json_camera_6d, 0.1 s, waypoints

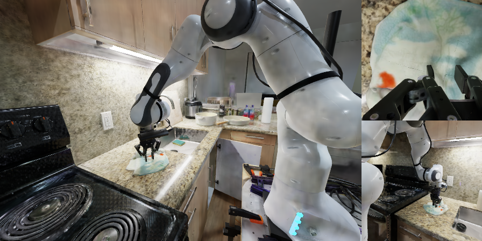R -171 205 698, 1 97 24, -85 14 -51, 33. Camera 392, -2 -97 -24
{"arm": {"position": [-0.171, 0.205, 0.698], "rotation": [0.532, 0.201, -0.823, -0.847, 0.140, -0.513], "gripper": 0.033}}

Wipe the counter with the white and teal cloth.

{"arm": {"position": [-0.170, 0.137, 0.680], "rotation": [0.530, 0.186, -0.827, -0.848, 0.145, -0.510], "gripper": 0.082}}
